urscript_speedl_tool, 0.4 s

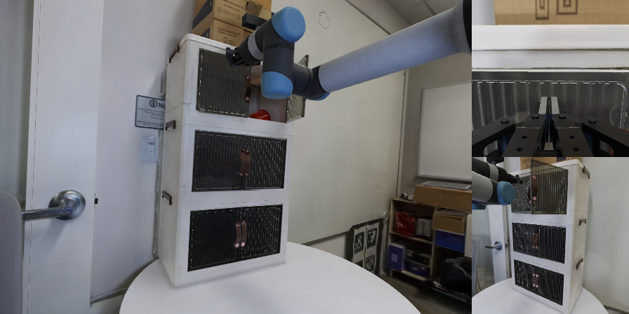R -23 -296 794, -45 0 89, 89 0 45, 1. Camera 456, 0 2 100, 100 -6 0

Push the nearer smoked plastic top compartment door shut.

speedl(in_tool([0.000, 0.001, 0.010, 0.03, 0.00, 0.00]), a=5)
rq_move(254)
